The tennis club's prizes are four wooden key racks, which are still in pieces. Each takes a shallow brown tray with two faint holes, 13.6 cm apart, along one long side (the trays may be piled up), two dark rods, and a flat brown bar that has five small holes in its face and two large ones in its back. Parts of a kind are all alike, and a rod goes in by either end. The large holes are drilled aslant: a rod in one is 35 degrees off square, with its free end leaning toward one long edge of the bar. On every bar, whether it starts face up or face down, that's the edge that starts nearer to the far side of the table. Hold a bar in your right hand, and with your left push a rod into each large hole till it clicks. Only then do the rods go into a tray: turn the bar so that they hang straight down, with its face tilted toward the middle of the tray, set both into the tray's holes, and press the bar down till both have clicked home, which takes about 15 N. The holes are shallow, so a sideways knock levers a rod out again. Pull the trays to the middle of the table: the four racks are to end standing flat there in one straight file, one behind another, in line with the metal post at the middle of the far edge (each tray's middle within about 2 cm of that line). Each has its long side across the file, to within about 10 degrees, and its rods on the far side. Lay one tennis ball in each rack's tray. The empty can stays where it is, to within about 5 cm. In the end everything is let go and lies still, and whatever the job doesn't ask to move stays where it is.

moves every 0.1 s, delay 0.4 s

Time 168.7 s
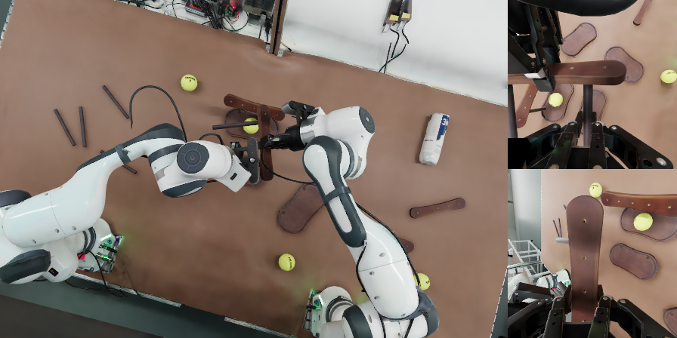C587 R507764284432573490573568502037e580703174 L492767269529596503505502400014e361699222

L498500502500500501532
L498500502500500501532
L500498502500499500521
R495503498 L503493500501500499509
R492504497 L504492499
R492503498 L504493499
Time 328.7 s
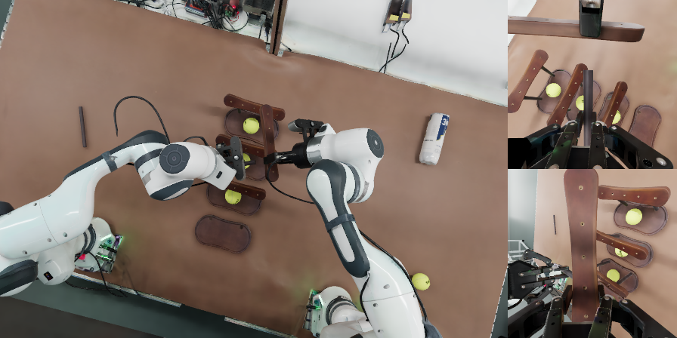C587 R513761272437577494577563507041e580696159 L484773269532595503514498401014e355695216

L505493495
L504494495
R501498498 L503497497
R501498498
R501498498
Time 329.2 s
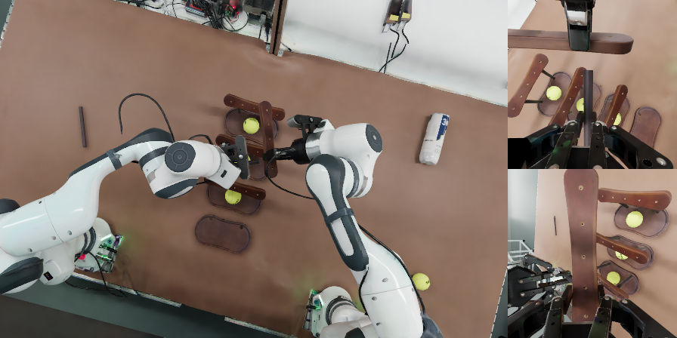C587 R513762275437577494577564507041e579697162 L486772270531595503513498401014e357696217

R501499498
R500499498
R500499498
R501499498
R501499498
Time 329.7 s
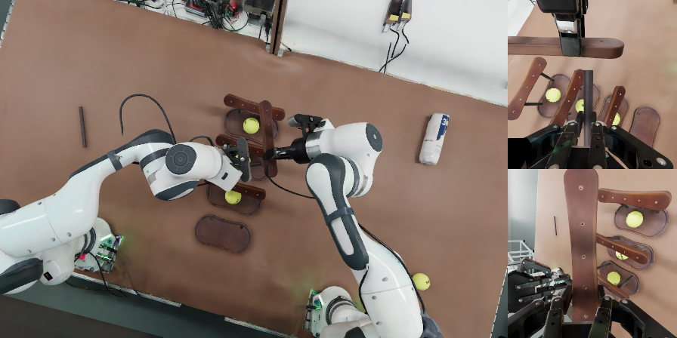C587 R513762276436577494577564506041e579697162 L487771268531595502511499401014e357696217

R501499498
R501499498
R501500498
R501500498
R501501498
R501502498
R501502498
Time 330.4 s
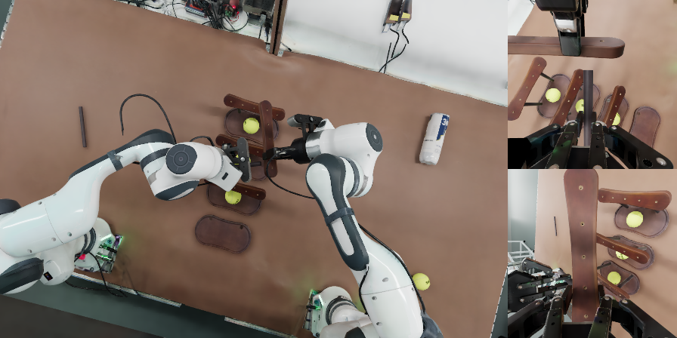C587 R512761276436577494577564506041e579697162 L488771268531595502511499401014e358696217

R501502498
R501502498
hold
hold
hold
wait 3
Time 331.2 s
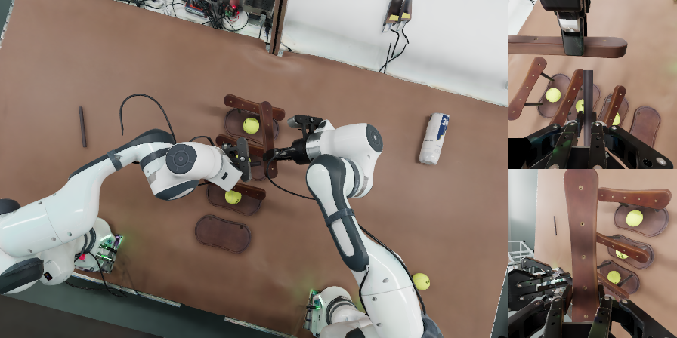C587 R513761275436577494577564505041e579697162 L487771269531595502511499401014e358696217

hold
L504498501
L509497502500500502490
L513496502
L516496502
L518497501
L518498499
L516499498
L514498497
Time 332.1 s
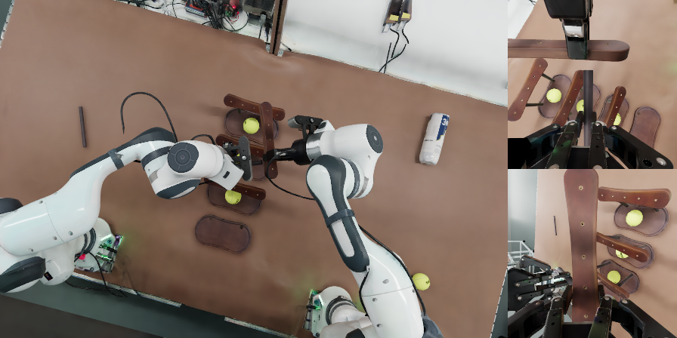C587 R513761275436577494577564505041e580697161 L489770269531595502510499401014e359697218

L509497496
L506496496
L501494495
L498491495
L498490495
